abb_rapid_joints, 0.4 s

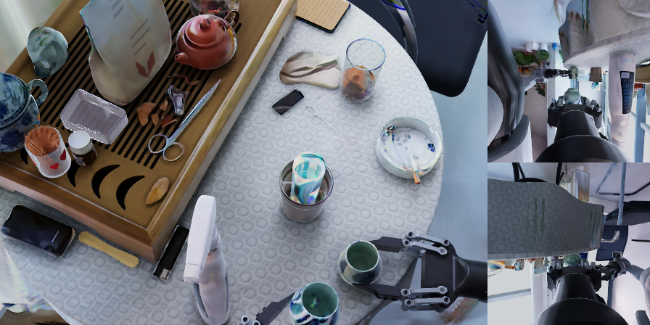R joints -84 54 10 92 -157 -35 39, 284 -48 31, 47 88 -2, -88 47 0, 54. L joints 104 -56 -29 -113 157 25 -50, 227 58 121, 44 -90 -4, 90 44 0, 54. Camera 73 198 841, 44 -16 -88, -34 -94 1
T_ROB_R: MoveAbsJ [-84.5,54.3,9.7,91.6,-157.1,-35.0,39.2], vmax, fine, tool0;
T_ROB_R: g_MoveTo 54.4;
T_ROB_L: MoveAbsJ [103.9,-56.1,-29.0,-112.6,156.6,25.0,-50.0], vmax, fine, tool0;
T_ROB_L: g_MoveTo 53.8;

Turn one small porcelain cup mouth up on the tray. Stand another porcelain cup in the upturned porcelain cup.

T_ROB_R: MoveAbsJ [-84.5,54.5,9.8,91.4,-157.2,-35.0,39.3], vmax, fine, tool0;
T_ROB_R: g_MoveTo 71.9;
T_ROB_L: g_MoveTo 12.8;
